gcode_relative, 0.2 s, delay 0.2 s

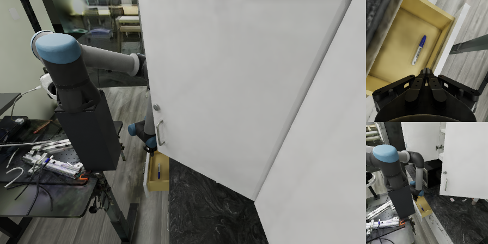R 189 281 -16, -5 -23 -97, -90 -41 15, 1. Camera 356 -639 1037, 5 77 -64, 100 -7 0

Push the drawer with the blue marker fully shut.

G91 G1 X-8.6 Y6.6 Z1.8 A3.0 B1.7 C4.3 S0.0
